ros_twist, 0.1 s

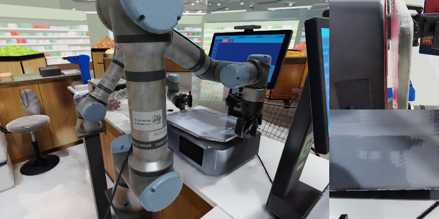R 443 -452 145, 1 0 -100, 100 8 1, 88. L 477 -41 143, -32 -95 0, 0 0 100, 88. Camera -193 -830 522, 51 79 -35, 84 -55 -1

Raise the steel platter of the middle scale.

right_twist: {linear: {x: -0.006, y: 0.010, z: 0.001}, angular: {x: -0.05, y: 0.03, z: -0.06}}
right_gripper: {position: 0.088}
left_twist: {linear: {x: 0.000, y: 0.000, z: 0.000}, angular: {x: 0.00, y: 0.00, z: 0.00}}
left_gripper: {position: 0.088}
